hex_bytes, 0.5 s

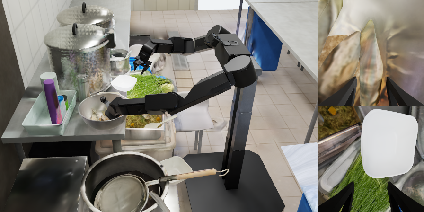R -134 1049 1928, -40 92 -5, -85 -35 40, 49. L -260 1131 1546, -23 84 50, 64 -26 73, 43. Camera 1164, 0 56 83, 100 0 0

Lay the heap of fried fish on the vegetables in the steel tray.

80080080080080080081B7E080382A7FA7FB7FEA37
